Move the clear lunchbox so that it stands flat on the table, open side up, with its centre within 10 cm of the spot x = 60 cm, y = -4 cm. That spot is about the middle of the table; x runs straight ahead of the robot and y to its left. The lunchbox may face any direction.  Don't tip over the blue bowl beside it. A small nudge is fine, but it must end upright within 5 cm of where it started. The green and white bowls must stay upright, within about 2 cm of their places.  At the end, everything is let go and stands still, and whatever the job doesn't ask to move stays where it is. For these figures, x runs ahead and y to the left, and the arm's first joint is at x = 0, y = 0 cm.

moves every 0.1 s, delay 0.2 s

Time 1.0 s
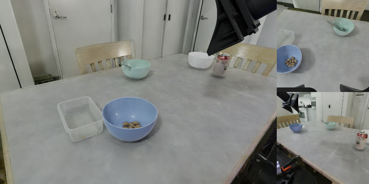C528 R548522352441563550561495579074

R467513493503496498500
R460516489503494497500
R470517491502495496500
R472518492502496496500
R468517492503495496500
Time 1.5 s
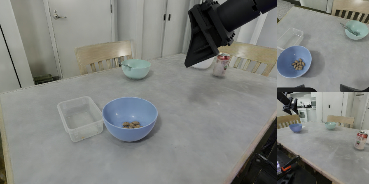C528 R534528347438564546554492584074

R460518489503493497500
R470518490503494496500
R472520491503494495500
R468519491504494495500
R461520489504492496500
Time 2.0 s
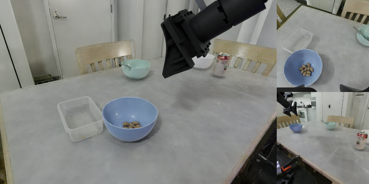C528 R521532343436564543548490587074

R470520490503493496500
R471522490503493495500
R467522490504493495500
R461523487504492495500
R471523488503493495500
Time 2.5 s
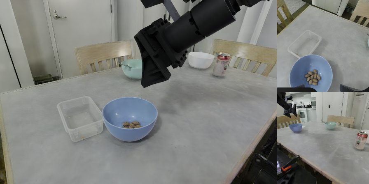C528 R508537340434563540541486590074

R472524489504493495500
R469524490504492495500
R462526488504491495500
R472526488503492495500
R474529486503492494500
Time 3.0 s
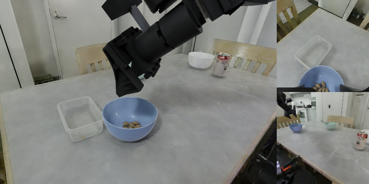C528 R493541336431562537534483593074

R471530486503492494500
R465531484503491494500
R474531484502492493500
R478531485502492493500
R481527488502493494500
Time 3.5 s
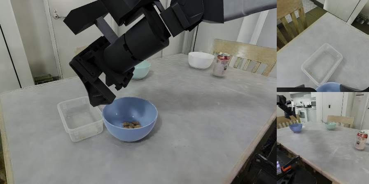C528 R479546332429562534526479594074

R481525489502493495500
R485525489502493495500
R488526489501494494500
R491526489501494494500
R492526489501494494500
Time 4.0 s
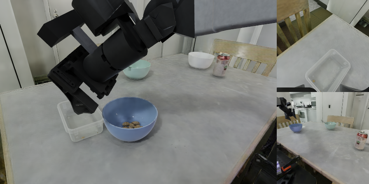C528 R471549330428562532522476595074

R494526488500494494500
R493525488500495495500
R493526488500495495500
R496525489500495494500
R499525490500495494500
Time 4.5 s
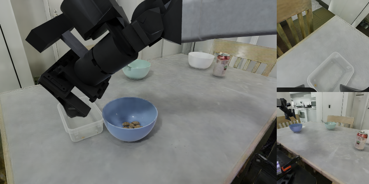C528 R467551329428562531519475595074

R500523491500496495500
R501522491500496495500
R501522491500496495500
R501523491500496495500
R501521492500497495500
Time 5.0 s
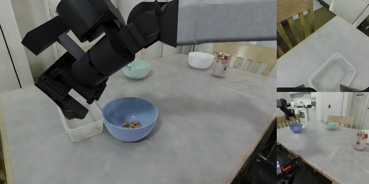C528 R466552329428562530518475595074

R501518494499498496500
R501510498
hold
R499492502
R499491502
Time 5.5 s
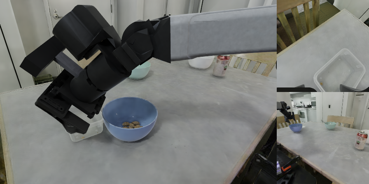C528 R467559326430566527513474596074

R500494502
R501496502
R501496502
R501497502
R501497502
R500497502
R500497502
R492502502501499504500
R483508502502498507500
R480518502502497508500
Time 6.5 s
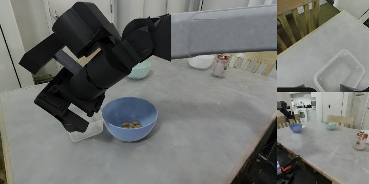C528 R466558326429565527514474596074

R485535501501497504500
R492551500500497498500
R498563499500498494500
R502558500499498493500
R503548500500499494500
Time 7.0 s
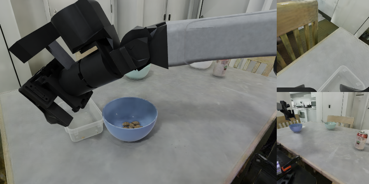C528 R457555327419552527516475595074

R502539500500499495500
R502537501500499496500
R502539501500499496500
R503535501500500495500
R504536501500500495500
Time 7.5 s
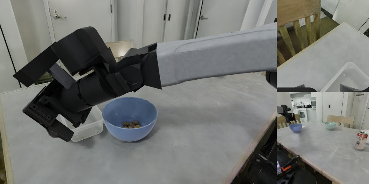C528 R456563326419553526514474596074

R504537501500500495500
R503535501500500496500
R503531501500500496500
R503529501500500496500
R504527501500500496500
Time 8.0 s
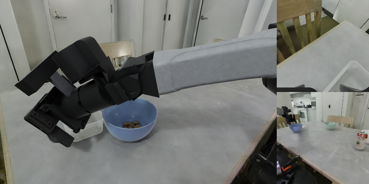C528 R455567326420553526514474596074

R503524501500500497500
R503522501500500497500
R503521501500500497500
R504521501500500496500
R503518501500500497500
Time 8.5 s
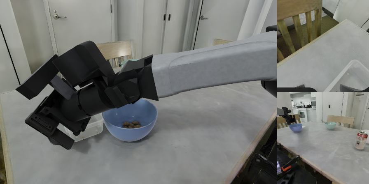C528 R455569326420554526514474596074

R502509501
hold
R500497501
R500497501
R500497501
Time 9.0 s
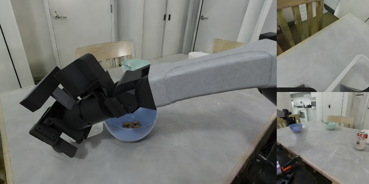C528 R456575326422556526513474596074

R500497501
R500497501
R500497501
R500497501
R500497501
R500497501
R500497501500500500460
R500497500500500500460
R500497500500500500460
R500497499500500500463
R500497498499500500475
R500497498499500501477
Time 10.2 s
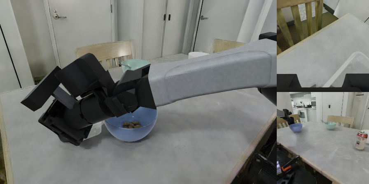C528 R456575327422556526513474596024

R499497498500500501477
R500498498499500500478
R496491498500500502490
R492484498501500505490
R488471498502500508490
R486459499503500510490
R485443500504500512490
R485428500504500514490
R485430499504500514479
R486425499504500514480
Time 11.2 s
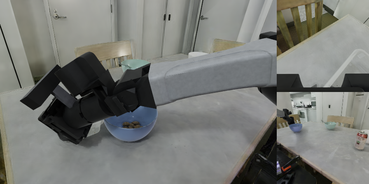C528 R456573327421555526513474596021

R488426499504500514480
R490433499504500512480
R492439499504500511490
R493450498504500509490
R494459498504500507490
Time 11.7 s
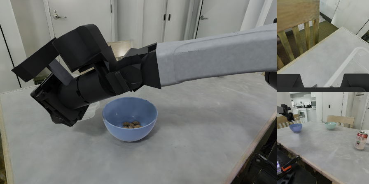C528 R454559327417548527515474595020

R494464498504500507490
R494466498503500507490
R494466498503500507490
R494466498503500507490
R494468498503500506490
R495471498502500506490
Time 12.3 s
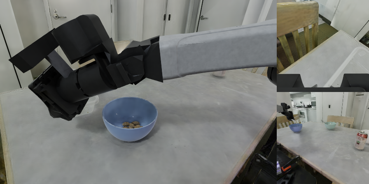C528 R453556327416547527516473595020

R497480498502500504490
R499494499
R501508500
R501514501
R501514501
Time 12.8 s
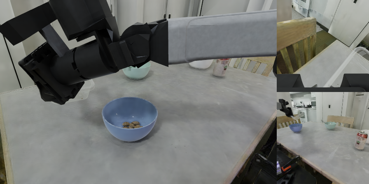C528 R452544327412539528518472594020

R501514500
R501514500
R501513501
R501513501
R501513500
R501513500
R508504505497500496490
R514495511496500494490
R523486518493500493490
R525468525492500496490
R522455526492501500490
R524448528491502502490
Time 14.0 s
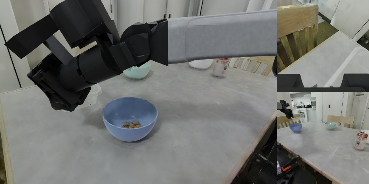C528 R457551328418551527514472595020

R525444526491502503490
R528444524490502503490
R530451526490503501490
R532460527490504500490
R532468528491505499490
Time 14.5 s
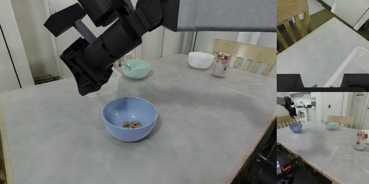C528 R469546340426563525515479597020

R521469518493503502490
R520468518495504503490
R523468519496504503490
R531472521495505500490
R526475517496504500490
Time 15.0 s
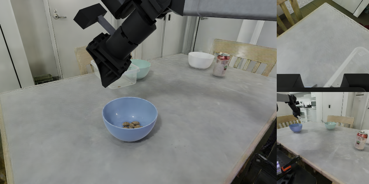C528 R480546350434571525520485597020

R527483521497506502490
R531490521497506503490
R535492523498506503490
R526486518498505504490
R526486520499505505490
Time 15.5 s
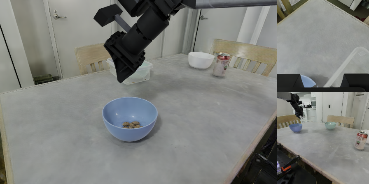C528 R491547358439574527526486596020

R526488520499505505490
R532492521499505504490
R524489517499504504490
R526492519499504504490
R526493520500504505490
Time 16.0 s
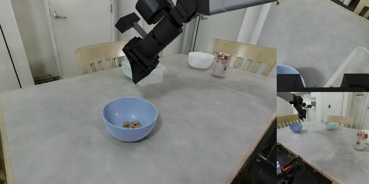C528 R502552367441575531533487593020

R531497521500504505490
R524492517500503504490
R524495517500502503490
R524496518500502504490
R528501519500502504490
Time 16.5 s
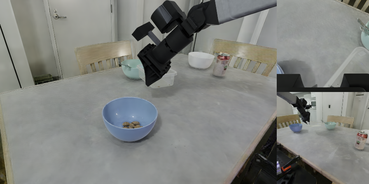C528 R512557376444575535540488591020

R523496516500502504490
R523498517500501504490
R522499517501500504490
R524503517501500504490
R527508519500500503490
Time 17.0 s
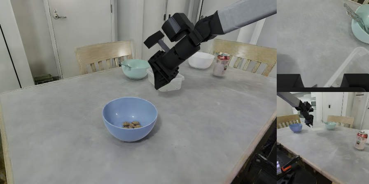C528 R521564384445575538544488589020

R528511520500499503490
R519505513500498503490
R515509508500498503490
R512513506499497503490
R510514503498497502490
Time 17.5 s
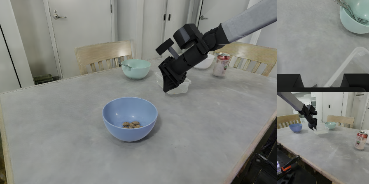C528 R531571392445573540547487588020

R510515502498498501490
R508513501
R507513497497499499490
R506512496496499499490
R506511497497499500490
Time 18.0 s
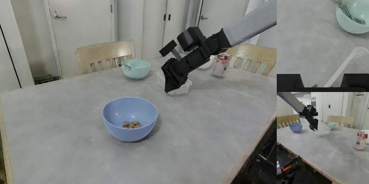C528 R532572394442571541546487588020

R505511497497499500540
R505511497496499500540
R505509498497499500540
R504506498498500500521
R502504498
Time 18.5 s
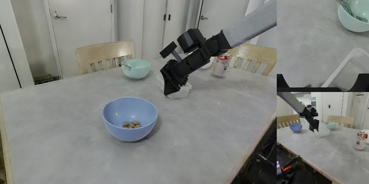C528 R533574394442571539545488589055

hold
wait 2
R499488500
R499476500
R504459497
R504437499503500503500
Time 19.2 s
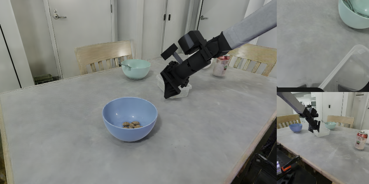C528 R535576393443573537545490589066

R509419498506500506500
R504426503508500507500
R513432497508500507500
R513459494504500503500
R512476494
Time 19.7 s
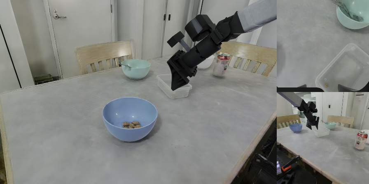C528 R539562389443574536545491589066

R505483499
R504484499
R503483499
R502482500
R501483500503500502500
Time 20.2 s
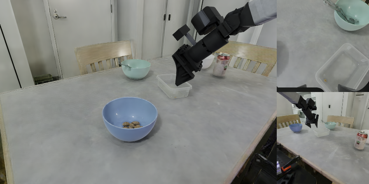C528 R541558388443574536545491589066

R501486501503500502500
R501493501
hold
R500503500
R500503500
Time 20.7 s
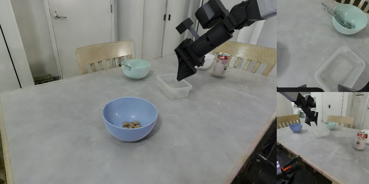C528 R542553388442572538545489589066

R500502500
hold
hold
hold
hold
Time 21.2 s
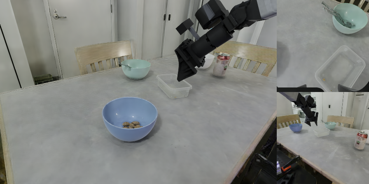C528 R542554388442572538545489589066

hold
hold
hold
hold
hold
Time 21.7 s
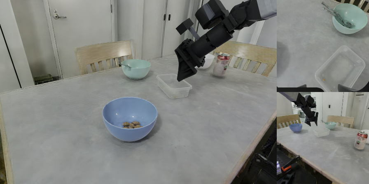C528 R542554388442572538545489589066

hold
hold
hold
hold
hold
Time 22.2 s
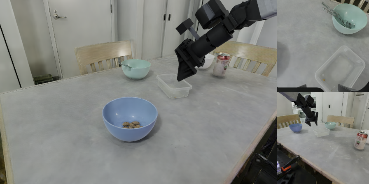C528 R542554388442572538545489589066

done
